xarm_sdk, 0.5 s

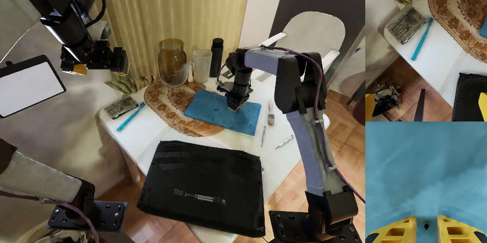R 458 -160 17, -1 0 -100, 71 -71 -1, 15. L 275 260 314, 45 2 -89, 2 -100 -2, 93. Camera -152 12 592, 67 7 -74, 6 -100 -3
right.set_servo_cartesian([457.7, -159.5, 17.4, -179.6, 0.5, 45.1])
right.set_gripper_position(137)
left.set_servo_cartesian([275.1, 260.1, 313.7, -178.9, -26.7, 0.6])
left.set_gripper_position(850)

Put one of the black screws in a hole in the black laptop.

right.set_servo_cartesian([458.8, -159.1, 29.7, -179.3, 0.2, 44.9])
right.set_gripper_position(136)
left.set_servo_cartesian([275.0, 260.2, 313.7, -178.9, -26.6, 0.6])
